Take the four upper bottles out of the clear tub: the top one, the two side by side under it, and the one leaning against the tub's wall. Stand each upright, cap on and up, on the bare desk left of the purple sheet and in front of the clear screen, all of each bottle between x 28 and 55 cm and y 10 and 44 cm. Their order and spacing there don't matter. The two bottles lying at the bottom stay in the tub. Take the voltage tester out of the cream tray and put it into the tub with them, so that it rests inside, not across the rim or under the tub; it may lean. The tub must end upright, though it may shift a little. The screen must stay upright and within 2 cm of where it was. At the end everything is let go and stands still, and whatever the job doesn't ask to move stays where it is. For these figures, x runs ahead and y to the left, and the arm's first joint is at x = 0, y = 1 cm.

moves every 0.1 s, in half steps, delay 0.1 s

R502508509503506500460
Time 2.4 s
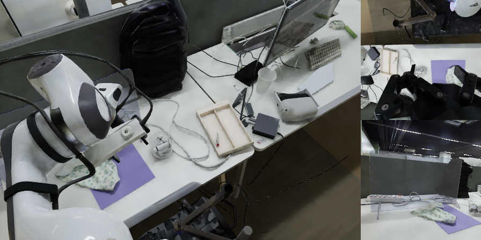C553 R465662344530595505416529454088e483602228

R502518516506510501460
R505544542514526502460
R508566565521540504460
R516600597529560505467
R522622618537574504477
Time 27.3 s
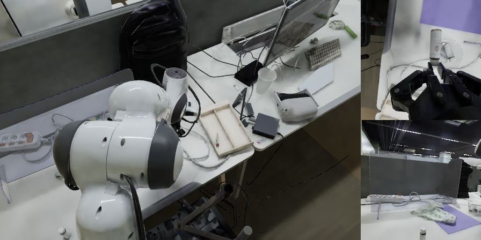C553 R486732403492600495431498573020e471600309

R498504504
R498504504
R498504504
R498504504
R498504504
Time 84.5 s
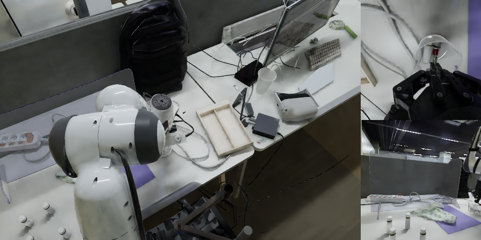C553 R476753415495598521404500474008e462610323

R497536510498510501491
R498526507500508500491
R498522507500506500491
R497520505
R494518505
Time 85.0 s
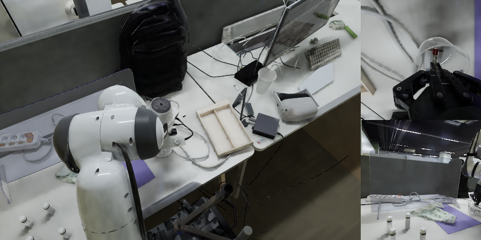C553 R476759415496598520403501477008e461614327

R494518505
R495516504
R495514504
R498510504
R498504504
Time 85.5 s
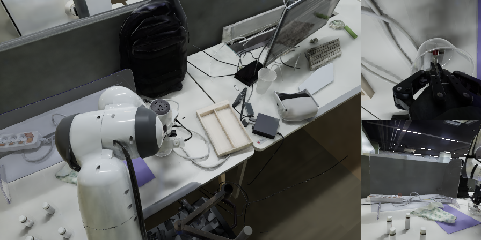C553 R476763415496598520402501478008e460616329

R498502504
hold
hold
hold
hold
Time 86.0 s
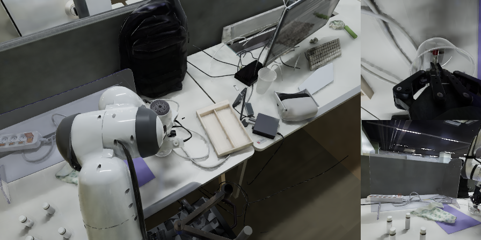C553 R476763416496598520402501478008e461616329

hold
hold
R500498500500502500514
R499498498500502500509
R499498498500502500508
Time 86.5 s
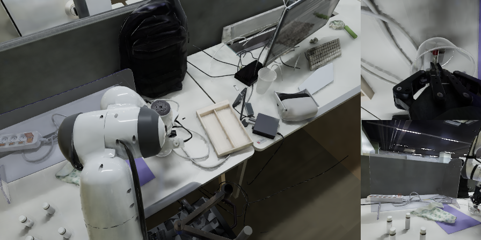C553 R476763416496598520402500479012e461616329

R499496498
R499486498
R499474498
R499440493
R498406488
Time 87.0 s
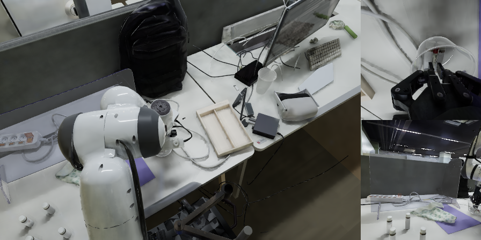C553 R476762417496598521402500480016e461615328

R496374473
R490354452494496502500
R490360436494498502500
R490374426492498503500
R491412431492498503500
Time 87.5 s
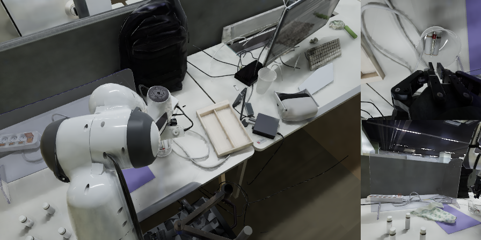C553 R477742418497597524402502480016e460606318

R491444438491498502500
R492472448491498502500
R494490457491498502500
R496498463493498501500
R497498467493498501500
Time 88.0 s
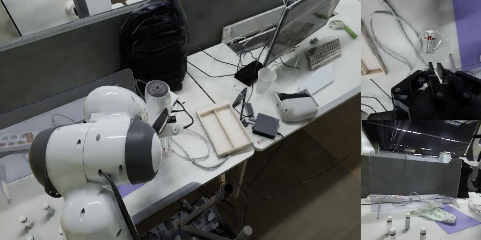C553 R476733414496597524402501480016e461600309

R498496471493498501500
R496494473493498501500
R497492477
R496492483
R498494488
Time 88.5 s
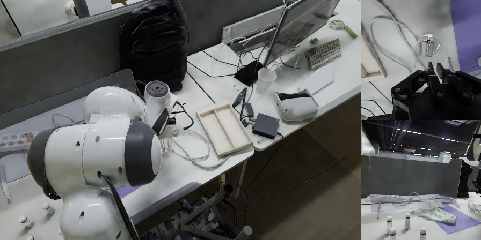C553 R476733411496598521402501479016e461599308

R499498496
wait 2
R501504504
R501504504
R501504504
R501504504
R501504504
R501504504
R501504504
R501504504
R501504504
R501502504
R501502504
